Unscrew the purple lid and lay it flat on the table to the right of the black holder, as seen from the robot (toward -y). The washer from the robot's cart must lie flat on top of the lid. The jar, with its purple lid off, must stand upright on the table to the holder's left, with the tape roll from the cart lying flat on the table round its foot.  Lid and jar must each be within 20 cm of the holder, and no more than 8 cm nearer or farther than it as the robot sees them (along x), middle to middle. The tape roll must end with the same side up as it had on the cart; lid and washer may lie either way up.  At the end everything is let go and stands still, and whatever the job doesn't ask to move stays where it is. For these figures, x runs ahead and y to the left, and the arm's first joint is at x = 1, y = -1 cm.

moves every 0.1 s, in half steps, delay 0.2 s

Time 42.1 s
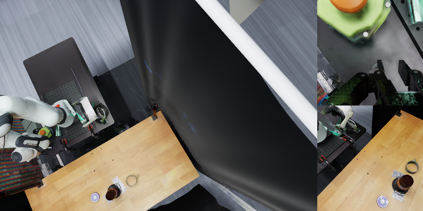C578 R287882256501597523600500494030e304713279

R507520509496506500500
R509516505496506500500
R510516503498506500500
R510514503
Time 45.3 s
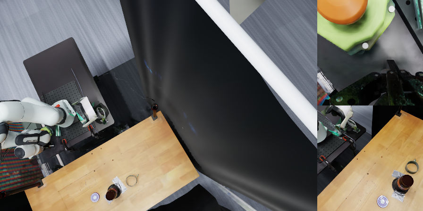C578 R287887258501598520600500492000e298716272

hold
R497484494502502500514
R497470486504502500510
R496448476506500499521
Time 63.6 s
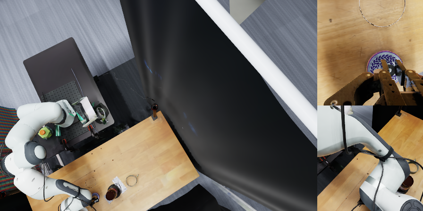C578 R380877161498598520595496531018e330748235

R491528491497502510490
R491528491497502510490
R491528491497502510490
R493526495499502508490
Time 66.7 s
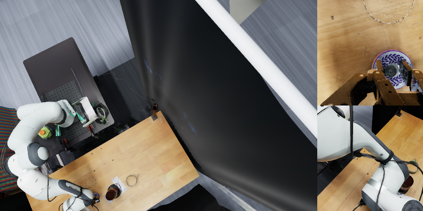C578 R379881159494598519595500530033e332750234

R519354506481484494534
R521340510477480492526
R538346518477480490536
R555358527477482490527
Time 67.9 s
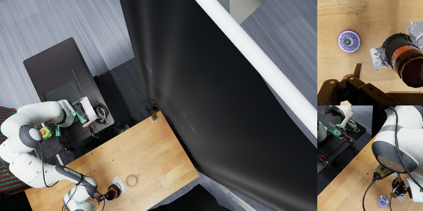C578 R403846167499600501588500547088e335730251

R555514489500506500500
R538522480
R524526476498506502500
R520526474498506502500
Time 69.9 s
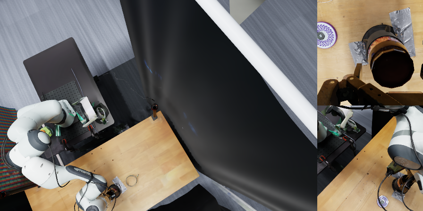C578 R416855167501600500590499544088e342738246

R494498505
R495496507
R496496504
R496496504
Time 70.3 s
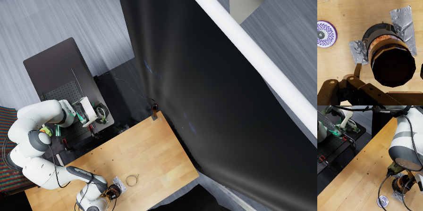C578 R416856167500600500590500544088e342738246

R498496504
R498496504
R498496504
R498496504
R498494504
R501492506
R501494506
R501496506
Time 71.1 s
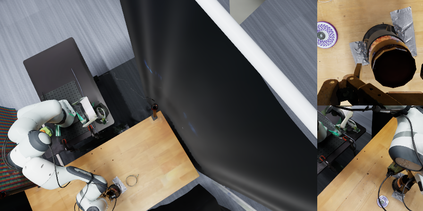C578 R416855167500600500590500544088e342738246

R499498506500500500460
R499500506500500500460
R499500506500500500460
R499500506500500500460
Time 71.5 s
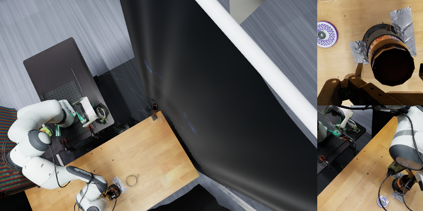C578 R416855167500600500590500544075e342738246

R498500504500500500460
R494502503500500500460
R494502503500500500460
R494502503500500500460
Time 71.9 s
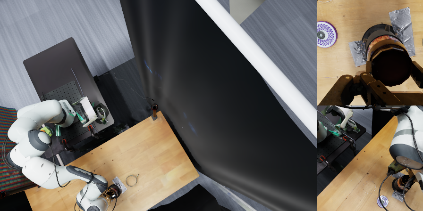C578 R416854167500600500589500545062e342738246

R494502503
R494502503
R496502502
R496502502
R496496502
R496492502
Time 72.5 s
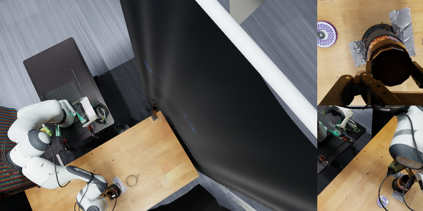C578 R416854167500600500589500545062e342738247

R496488502
R496484502
R496480502
R496476502
R496472502
R496468502
R496464502
R496460502
R496454502
R494450503
R494444503
R494438503
R494432503
R494424503
R494416503
R494416503
R500500500
R500500500500500500490
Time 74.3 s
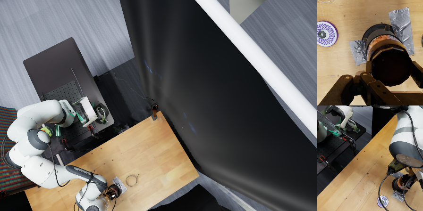C578 R416853167500600499590500545062e342737247

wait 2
R500500500
R498498502502498500490
R498494502
R498490502
R498486502
R498482502
R498478502
R498472502
R498466502
R498460502
R498454502
R498446502
R498438502
R498432502
R498422502
R498414502
R498404502
R498406502
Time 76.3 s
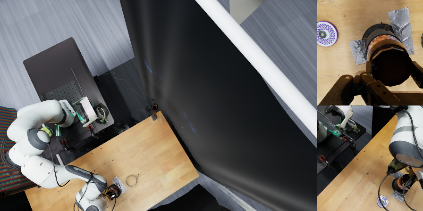C578 R416851168500600499590500544061e341735248

R500414500
R502426496
R506424495
R508418497
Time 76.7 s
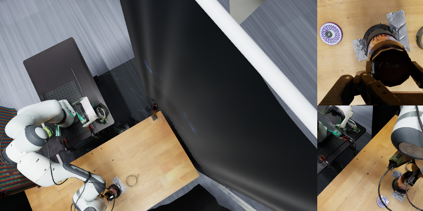C578 R416841169499600499590501543062e341732252

R531428513495496494490
R555438531489496491490
R568452538487496489490
R585466546483498486490
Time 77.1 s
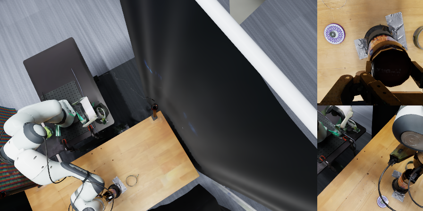C578 R416835171499600498590502544061e340729255

R591474549478498484490
R591476545476500484490
R591476545474500484490
R591474545472500485490
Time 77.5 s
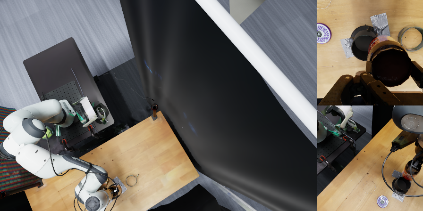C578 R427835180504600492589500545061e341726260

R590472541472500485490
R586484536472500485490
R579494528475500486490
R564494514479500488490
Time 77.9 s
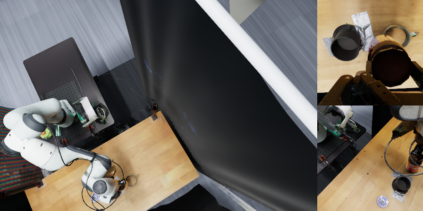C578 R437836190508598482590501545061e344724264

R550502499485498489490
R543502486487498491490
R540504478489498491490
R542504478489500491490
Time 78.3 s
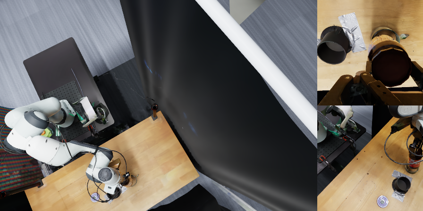C578 R441841195510597476589502545061e346724266

R546500477491498491490
R546498479493498491490
R546494477493498491490
R544494476493498493490
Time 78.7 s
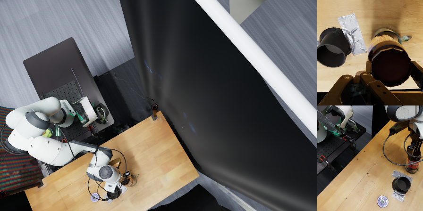C578 R441845195510596475590502544061e347725265

R544494476493498493490
R544494476493498493490
R546490475493498491490
R546484475493498491490
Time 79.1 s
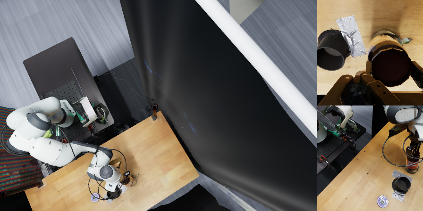C578 R441847195510596475590502544061e347725265

R544480476491498493490
R544480476493498493490
R544480476493498493490
R544480476493498493490
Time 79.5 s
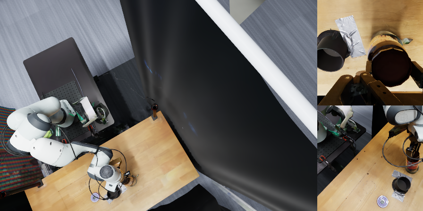C578 R441848195511596475590502544061e348726264

R540480476493498493490
R532484481495500494490
R521490486
R509496491
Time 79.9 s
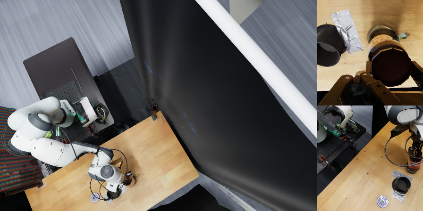C578 R445846193514595473589500545061e349727264

R502500496
hold
R496502502
R496500502
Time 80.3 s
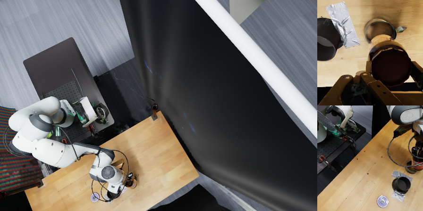C578 R447845192514595472590499545061e350727263

R496498502
R496498502
R496498502
R496498502
R496498502
R496498502
R494506505
R492516505
R493522507
R493528507
R495526509
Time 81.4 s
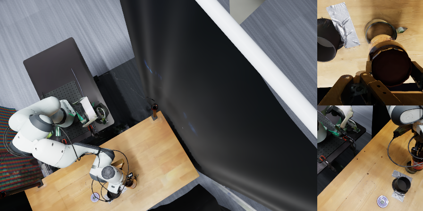C578 R446846192514595472590500544061e350728263

R497522510
R497518514
R496514517
R494510519
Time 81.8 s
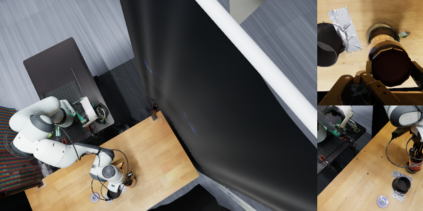C578 R445849193513595472590501544061e350728263

R492508521
R492506517502498500490
R491504515504498502490
R495502511508498503490
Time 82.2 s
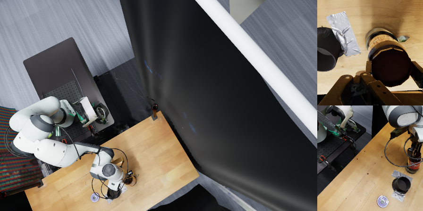C578 R445851195513595473590501544061e350728263

R495502509513498505490
R499504506517498508490
R504504502521498508490
R510506495523496510490
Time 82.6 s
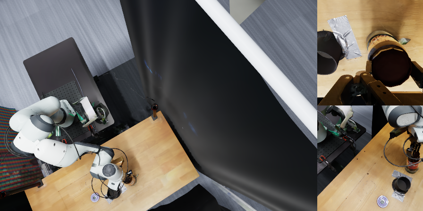C578 R443852196510596475590502544061e350728262

R515512492525496508490
R517516490527496509490
R521520488529496509490
R523522488529496507490
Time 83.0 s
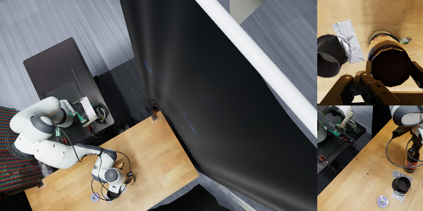C578 R443852195504598483590504543061e351731260

R525522490529496505490
R523518494524496504490
R522518494524496504490
R522518496524496504490
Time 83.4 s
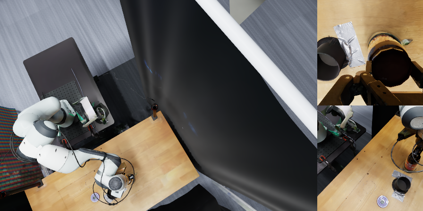C578 R444853193499600491590505543061e354736256

R520514500520496500490
R520516502518496498490
R518516504518494498490
R513514509516494498490
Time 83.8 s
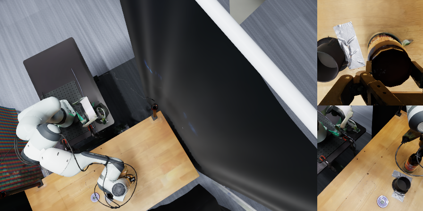C578 R445855191496600496590505543061e356740253

R513512511514496499490
R511512511514496497490
R509512513512496497490
R509512513512496497490
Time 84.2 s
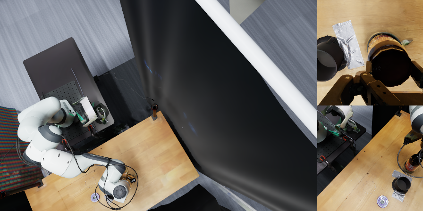C578 R445855190495600498590505543061e356742252

R509512513512496497490
R507510513510496497490
R505510510508498497490
R503510508
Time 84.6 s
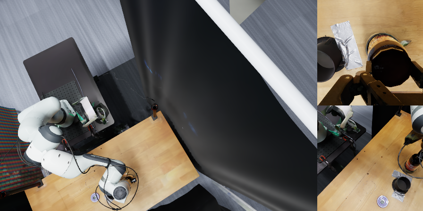C578 R446855190496600500590503544061e356742251

R501510506
R499508506
R499508506
R499508506
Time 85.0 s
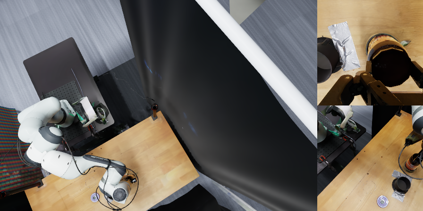C578 R447855191497600503589501545061e356743250

R499508506
R499508506
R499508506
R499508506
R499508506
R499508506
R499508506500500502527
R499508506500500502527
R499508506500500502527
R498504500500500502520
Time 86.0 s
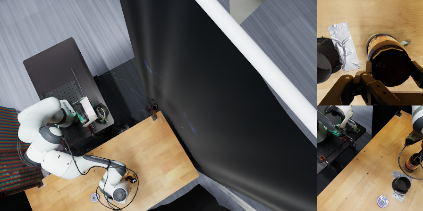C578 R447856192497600504589501545068e357743250

R497492490496500500511
R497482486
R498480484
R497482486
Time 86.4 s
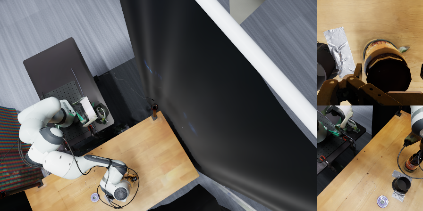C578 R447859193497600505589501545088e357744250

R495488488
R493494493
R494500497
R494504501
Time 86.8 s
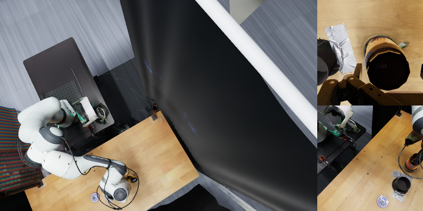C578 R447856192497600504589501545088e357744250

R496504502
R496486502
R498466502
R493432513
R486406523
